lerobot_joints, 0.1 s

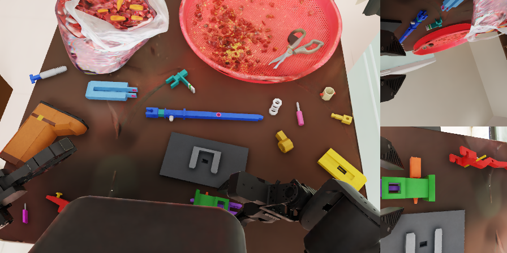R joints 12 -56 21 -147 -5 54 49, 257 -103 35, 7 55 -83, 99 -12 0, 64. L joints 40 21 40 -124 98 58 -27, 319 242 189, 69 -72 0, -23 -22 95, 32. Camera 73 -45 819, 45 4 -89, 9 -100 0
{"right_j1.pos": 11.9, "right_j2.pos": -56.3, "right_j3.pos": 20.6, "right_j4.pos": -147.4, "right_j5.pos": -5.1, "right_j6.pos": 54.4, "right_j7.pos": 49.5, "right_grip.pos": 59, "left_j1.pos": 39.7, "left_j2.pos": 20.5, "left_j3.pos": 39.7, "left_j4.pos": -123.9, "left_j5.pos": 98.3, "left_j6.pos": 57.7, "left_j7.pos": -26.6, "left_grip.pos": 30}

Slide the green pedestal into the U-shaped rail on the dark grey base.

{"right_j1.pos": 11.2, "right_j2.pos": -55.7, "right_j3.pos": 22.3, "right_j4.pos": -146.6, "right_j5.pos": -4.4, "right_j6.pos": 54.2, "right_j7.pos": 49.2, "right_grip.pos": 59, "left_j1.pos": 39.7, "left_j2.pos": 20.5, "left_j3.pos": 39.7, "left_j4.pos": -123.9, "left_j5.pos": 98.3, "left_j6.pos": 57.7, "left_j7.pos": -26.6, "left_grip.pos": 29}
